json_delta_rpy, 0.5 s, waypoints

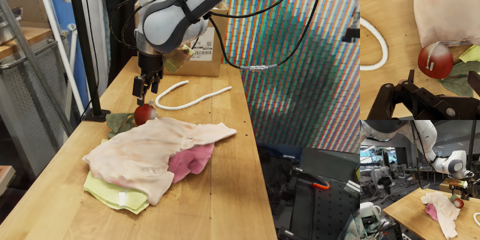R 698 -38 108, 14 1 -99, -10 99 -1, 84. Camera 296 519 496, 37 -74 -56, -88 -47 4

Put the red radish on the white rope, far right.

{"arm": {"position": {"x": 12.6, "y": 0.5, "z": -69.1}, "rotation": {"roll": 0.1, "pitch": 0.0, "yaw": 0.0}, "grip": 1.00}}
